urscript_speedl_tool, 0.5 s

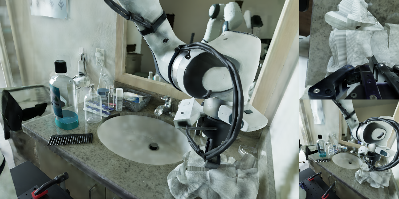R 190 344 361, 1 100 -2, 31 2 95, 10. Camera 427, 4 39 92, 100 -10 0

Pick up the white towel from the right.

speedl(in_tool([-0.001, -0.003, 0.005, 0.00, 0.00, -0.01]), a=5)
rq_move(255)
